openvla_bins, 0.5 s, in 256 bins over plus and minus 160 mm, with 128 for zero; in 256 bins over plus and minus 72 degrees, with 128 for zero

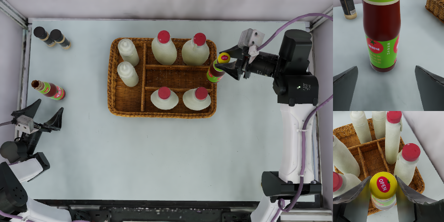R 155 -147 741, -89 -30 34, 35 -93 11, 33. L -432 -19 963, 34 -93 12, 94 34 -6, 85. Camera 1008, 0 -11 -99

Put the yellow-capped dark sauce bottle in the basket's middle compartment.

106 129 141 131 126 122 59 132 106 129 126 129 126 255
